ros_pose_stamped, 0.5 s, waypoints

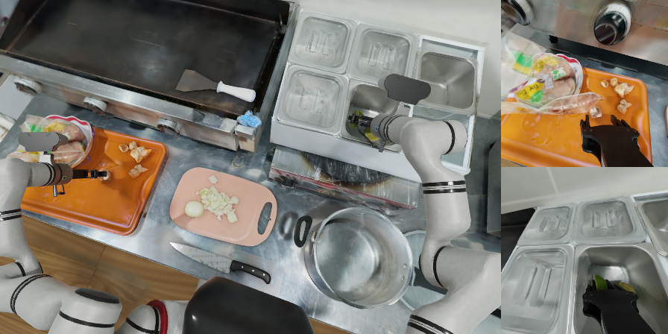R 621 -146 230, 56 20 -80, 14 -98 -15, 27. L 269 584 86, 33 10 -94, 30 -95 0, 58. Camera 146 20 901, 34 11 -93, 31 -95 0
right_pose: {position: {x: 0.6210, y: -0.1464, z: 0.2297}, orientation: {x: -0.949, y: -0.043, z: -0.300, w: 0.091}}
right_gripper: {position: 0.0269}
left_pose: {position: {x: 0.2690, y: 0.5835, z: 0.0864}, orientation: {x: -0.974, y: -0.149, z: -0.171, w: 0.026}}
left_gripper: {position: 0.0585}

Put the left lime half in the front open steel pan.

right_pose: {position: {x: 0.6215, y: -0.1485, z: 0.2289}, orientation: {x: -0.949, y: -0.041, z: -0.300, w: 0.088}}
right_gripper: {position: 0.0416}
left_pose: {position: {x: 0.2780, y: 0.5883, z: 0.0510}, orientation: {x: -0.974, y: -0.149, z: -0.170, w: 0.026}}
left_gripper: {position: 0.0583}
